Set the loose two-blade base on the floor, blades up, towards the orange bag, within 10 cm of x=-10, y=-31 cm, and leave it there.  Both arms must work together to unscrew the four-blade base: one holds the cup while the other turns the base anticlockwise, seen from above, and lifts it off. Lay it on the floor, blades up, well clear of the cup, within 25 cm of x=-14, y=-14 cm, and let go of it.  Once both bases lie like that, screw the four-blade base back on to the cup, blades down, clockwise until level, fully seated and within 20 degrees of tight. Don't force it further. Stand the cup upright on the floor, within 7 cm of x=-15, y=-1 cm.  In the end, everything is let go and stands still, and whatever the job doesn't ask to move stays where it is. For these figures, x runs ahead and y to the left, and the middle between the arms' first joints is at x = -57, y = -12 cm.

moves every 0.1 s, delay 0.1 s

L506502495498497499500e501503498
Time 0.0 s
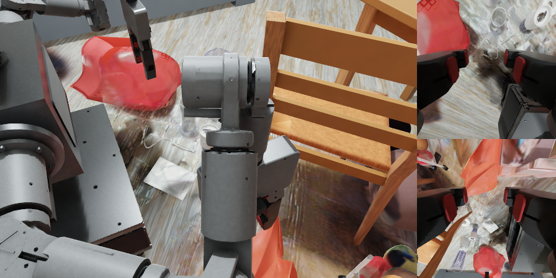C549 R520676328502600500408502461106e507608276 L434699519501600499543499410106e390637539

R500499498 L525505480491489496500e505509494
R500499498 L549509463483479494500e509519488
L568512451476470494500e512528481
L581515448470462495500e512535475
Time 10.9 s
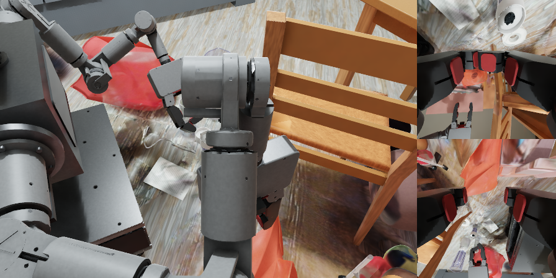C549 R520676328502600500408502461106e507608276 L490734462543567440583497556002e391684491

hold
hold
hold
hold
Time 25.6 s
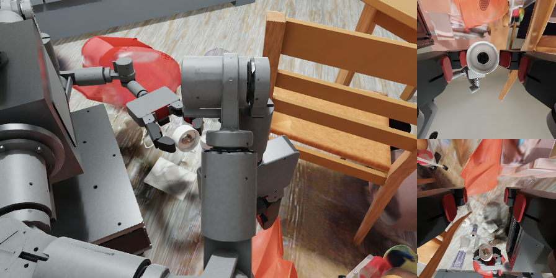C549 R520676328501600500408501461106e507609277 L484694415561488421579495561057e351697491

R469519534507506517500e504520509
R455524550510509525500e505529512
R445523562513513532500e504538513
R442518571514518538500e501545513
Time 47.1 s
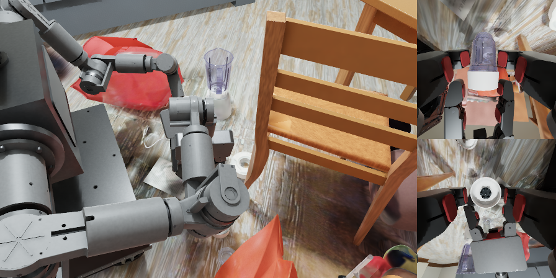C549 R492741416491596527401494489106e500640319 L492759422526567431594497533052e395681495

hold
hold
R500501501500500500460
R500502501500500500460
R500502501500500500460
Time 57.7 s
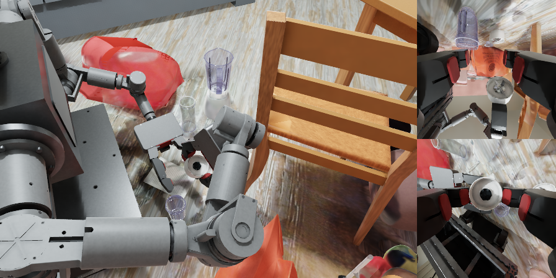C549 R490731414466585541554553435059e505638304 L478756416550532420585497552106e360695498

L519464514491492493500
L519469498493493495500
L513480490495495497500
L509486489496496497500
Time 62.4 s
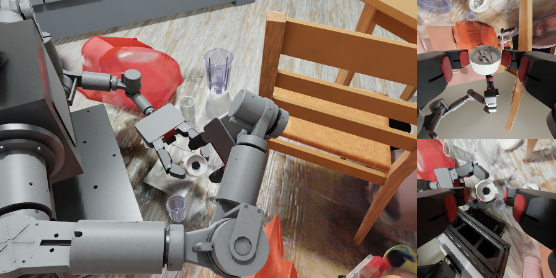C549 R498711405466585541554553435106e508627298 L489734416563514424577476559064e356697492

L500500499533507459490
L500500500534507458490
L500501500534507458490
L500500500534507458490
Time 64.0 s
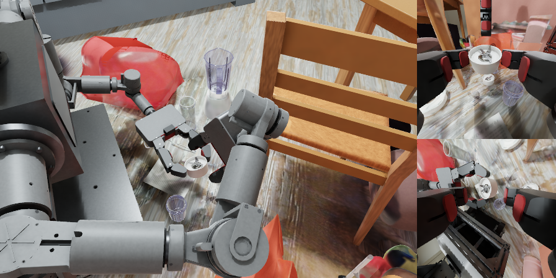C549 R498711405466585541554553435106e508627298 L489734416562514423422505438064e357698484

hold
hold
hold
L504507500501499501490e501500500
L513524501502496504490e505499501
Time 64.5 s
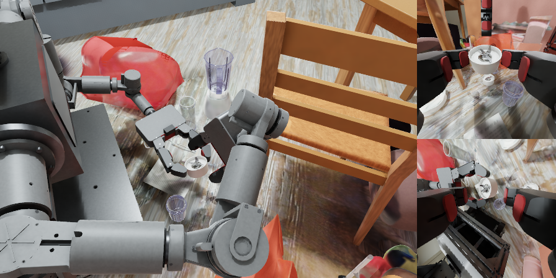C549 R498711405466585541554553435106e508627298 L490735416563513423422505437064e358698484

L522546503504493507490e511499501
L526565506506492509490e516498502
L525577511509491511490e519497503
L519582515511491511490e518497502
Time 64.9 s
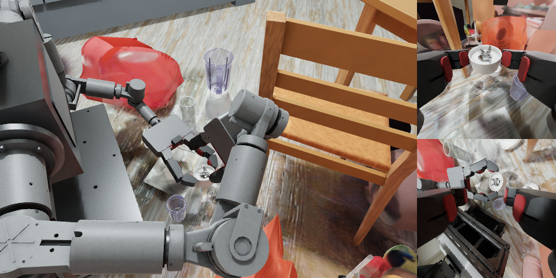C549 R498711405466585541554553435106e508627298 L499761419568529433429501429064e363697485

L512576518512492509490e516497501
L505561518511494506490e512497501
L502538514508496504490e507498501
L501514506503498502490e502499501
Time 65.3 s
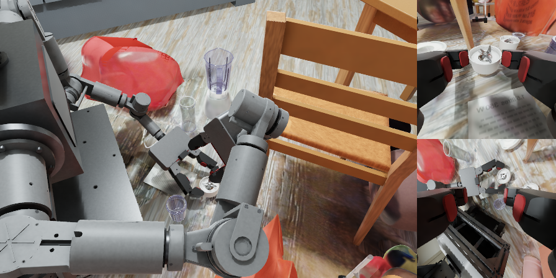C549 R498711405466585541554553435106e508627298 L502785425570544444436505424064e368696485

L500502501
hold
hold
hold
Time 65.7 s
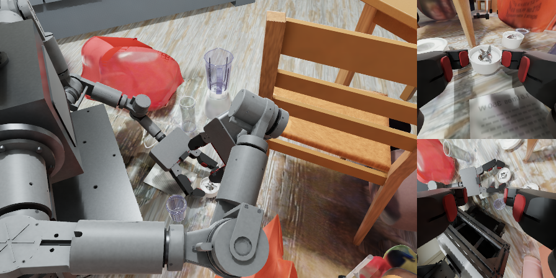C549 R498711405466585541554553435106e508627298 L502787426570545445437505423064e368696485

hold
L500503500
L500506500
L500506500
L501503499
L501501500500500499540
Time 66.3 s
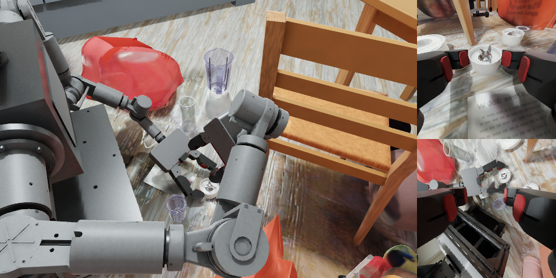C549 R498711405466585541554553435106e508627298 L502789426570546445436505423064e370696485

L501500500500500499540
L500500500500500500540
L500500500500500500509
L500500500500500500518
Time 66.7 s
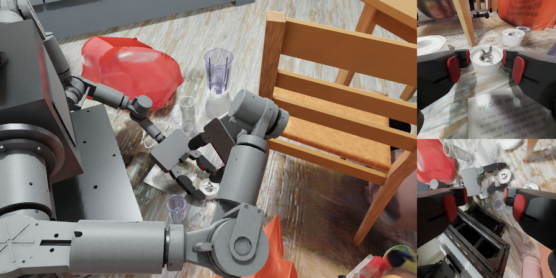C549 R498711405466585541554553435106e508627298 L502789426570545445436505423105e370696484

hold
hold
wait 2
L498498502
L496496504
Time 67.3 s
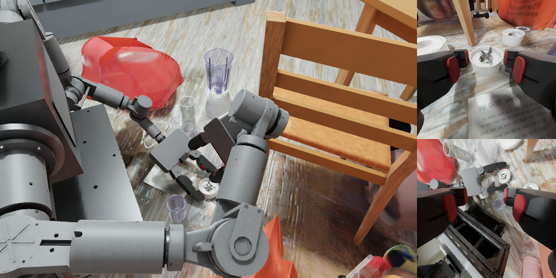C549 R498711405466585541554553435106e508627298 L502788426571545445436506423106e369696485

L492492506
L488489508
L485486511e474502521
L483485512e473500523
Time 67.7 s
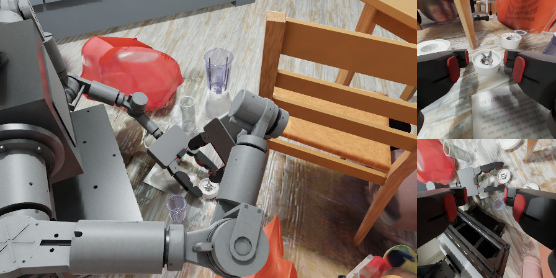C549 R498711405466585541554553435106e508627298 L499783429571544445436506423106e363697488

L486488509
L490492507
L495497503
L498500501
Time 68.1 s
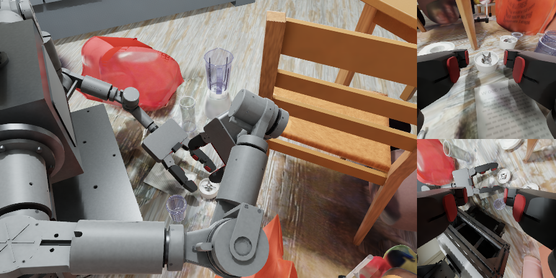C549 R498711405466585541554553435106e508627298 L495779432571545445436506423106e356696494

hold
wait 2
L502503498
L504506496
L503505497
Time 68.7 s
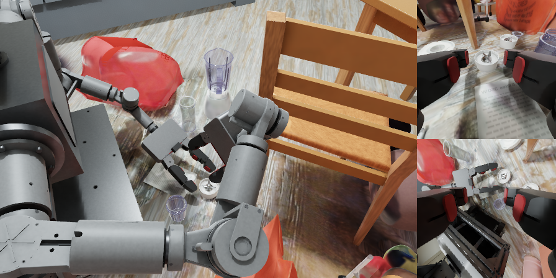C549 R498711405466585541554553435106e508627298 L494780432570545445436506423106e356697494

L503503497
L503505497
L504506497499500500500
L503503498
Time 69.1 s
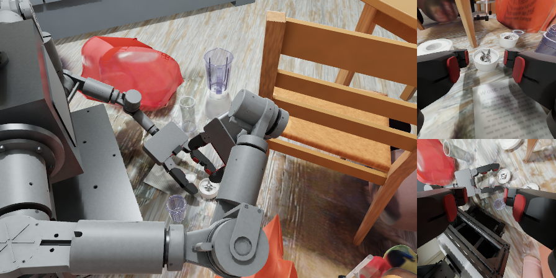C549 R498711405466585541554553435106e508627298 L495783431570545445436506423106e358697492

L502502498
L502504498
L503504498
L503503498499500499500
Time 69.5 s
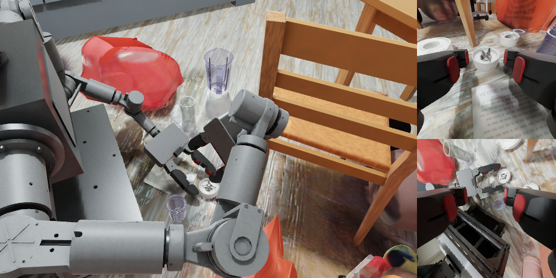C549 R498711405466585541554553435106e508627298 L496784430570545445436505423106e361697490

L502502498
L502502498
L502502498
L503502499
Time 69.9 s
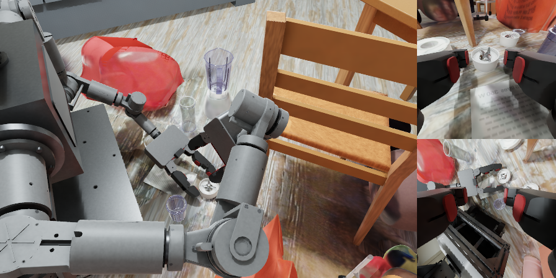C549 R498711405466585541554553435106e508627298 L497786429571544444436505423106e363697488

L502502499
L502502499
L501502499
L501501499
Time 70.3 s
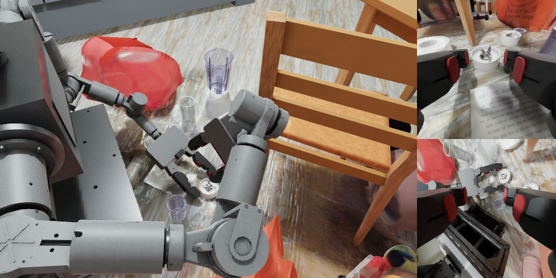C549 R498711405466585541554553435106e508627298 L498787429571544444436505423106e364696488

L501501499
L501501499
L502501499
L502502499499500500500
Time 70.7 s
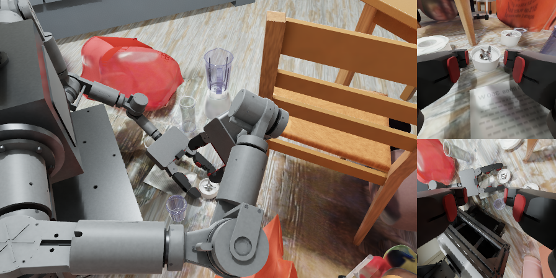C549 R498711405466585541554553435106e508627298 L498787429571544444436505423106e365696487

L502502499
L501501499
L501501499
L501502499
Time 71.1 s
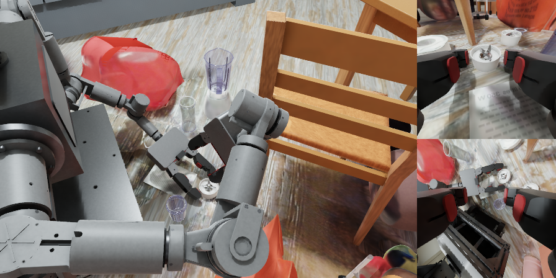C549 R498711405466585541554553435106e508627298 L499788428571543444436504423106e367696486

hold
L501500499500499500460
L501500500500499500460
L501499501500500500460
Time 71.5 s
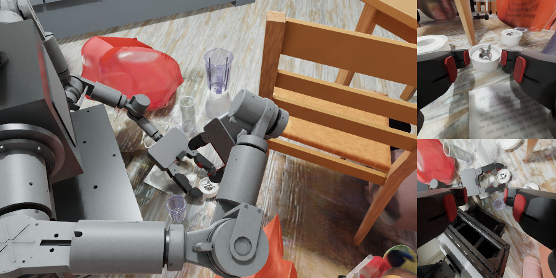C549 R498711405466585541554553435106e508627298 L500789429571543445437505422065e368696486

L500499500500500500460
L500500499500500500460
L500500500500500500460
L500499501500500500460
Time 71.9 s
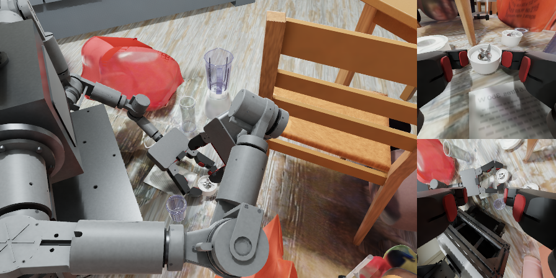C549 R498711405466585541554553435106e508627298 L499788428571543445437505423062e368696486

hold
hold
hold
hold
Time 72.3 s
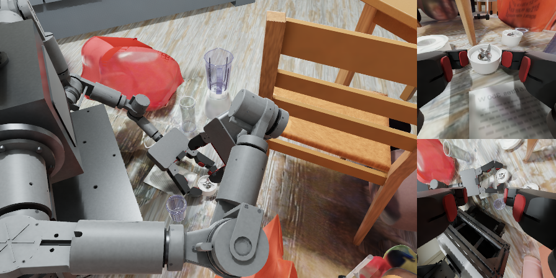C549 R498711405466585541554553435106e508627298 L499788428571543445437505422062e367696486

L500494500
L500488500
L500479500499501499490
L499472500498502498490
L499461501496504496490
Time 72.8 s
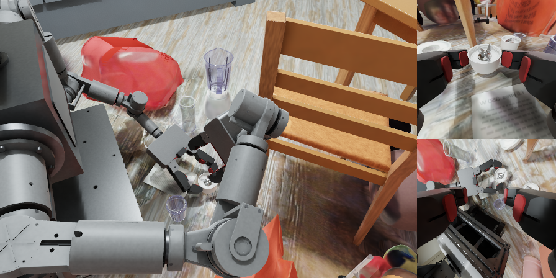C549 R498711405466585541554553435106e508627298 L500781428571542444436504423062e364696489

L499453500495506495490
L499449500494506494490
L500446501494506493490
L496448497494506493490
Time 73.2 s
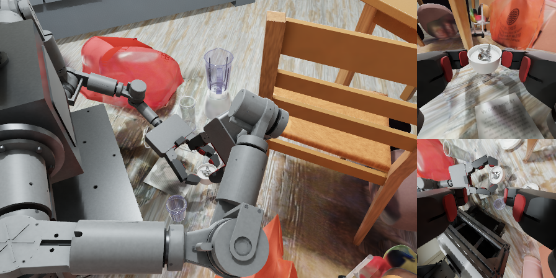C549 R498711405466585541554553435106e508627298 L499762427569532435431503428062e361695495

L493448491494506494490
L484454482494507494490
L477460474493507494490
L479471476495505495490
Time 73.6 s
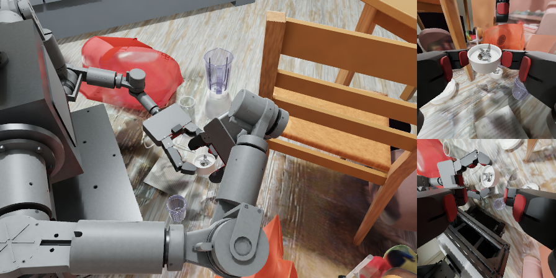C549 R498711405466585541554553435106e508627298 L494739421564518426424504435062e359695498

L484478482496503496490
L492489491486499513490
L498497498475496529490
L499501500470494537490
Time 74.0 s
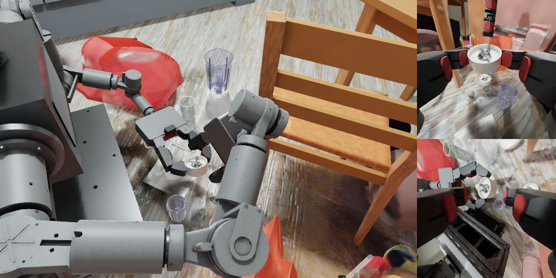C549 R498711405466585541554553435106e508627298 L489734416562513423424485437062e356695498

L500499501467493541490
L500500501466493542490
L500500500466493542490
L500499500465493542490
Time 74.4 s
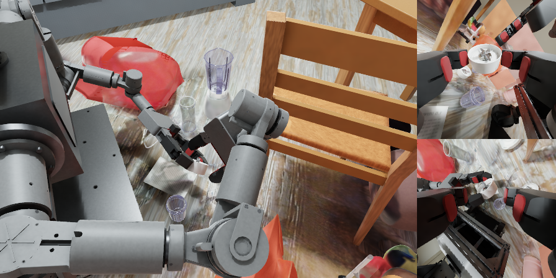C549 R498711405466585541554553435106e508627298 L490734416563513423460420454062e356693504

L500499500465493542490
L501499501466493542490
L501500501466494542490
L501499501466493542490
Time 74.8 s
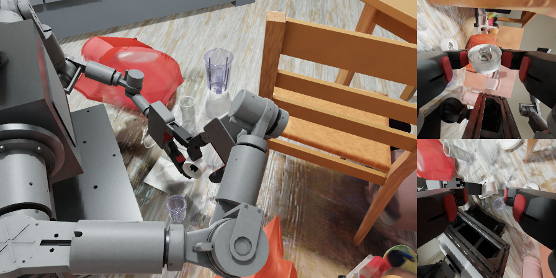C549 R498711405466585541554553435106e508627298 L489734416563512423522402502062e359690510

L500499500466493542490
L500499500466493542490
L501499501465493542490
L501499501468493539490
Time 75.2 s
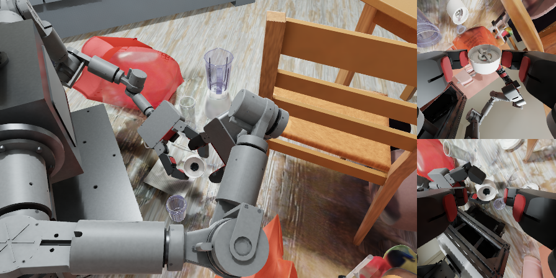C549 R498711405466585541554553435106e508627298 L489734416563513423569446548062e362686516

L501499501470494536490
L504492497483497520490
L507484493496499506490
L509479491
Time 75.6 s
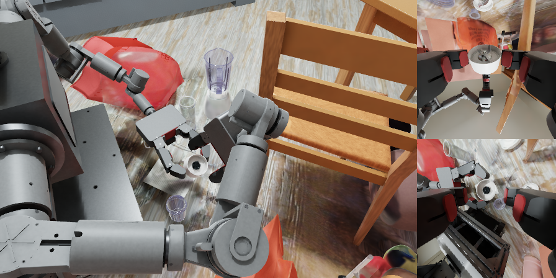C549 R498711405466585541554553435106e508627298 L491732415563514424577495563063e366682521

L510476489
L506486494
L502496499
hold
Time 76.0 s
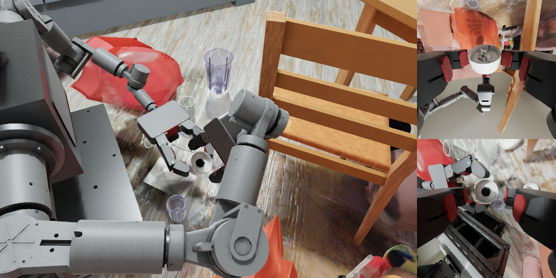C549 R498711405466585541554553435106e508627298 L494724412563513424577494563063e369679523

hold
hold
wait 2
L501495497500501499490
L502491495
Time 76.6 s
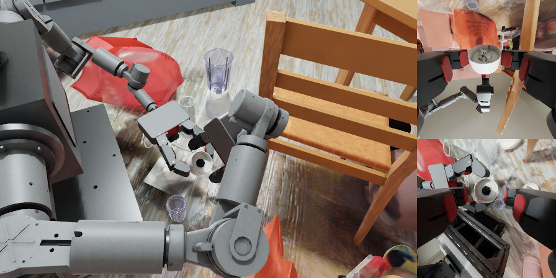C549 R498711405466585541554553435106e508627298 L494725412563514424577495563063e369679523

L504488494500501498490
L504486494501501498490
L505485493
L506485493e503499500
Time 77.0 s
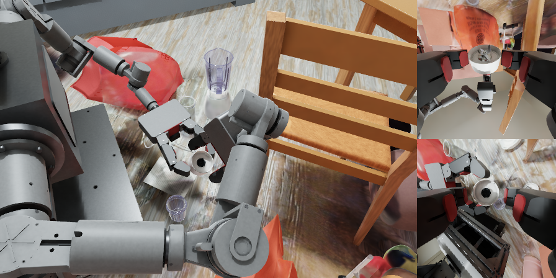C549 R498711405466585541554553435106e508627298 L495720410562513423578493562063e371678524

L504489495e500502498
L503492497
L502496498
hold
